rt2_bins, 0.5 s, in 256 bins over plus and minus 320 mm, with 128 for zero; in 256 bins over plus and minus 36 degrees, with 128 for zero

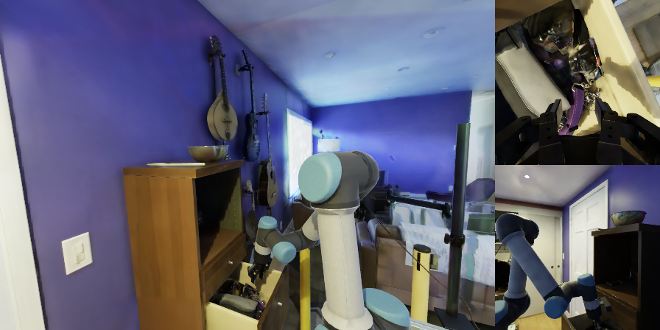R 454 -160 69, 24 -7 -97, -39 -92 -3, 41. Camera 95 615 677, 44 -89 -10, -90 -44 -5

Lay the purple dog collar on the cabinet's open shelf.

0 129 127 113 126 128 117 133
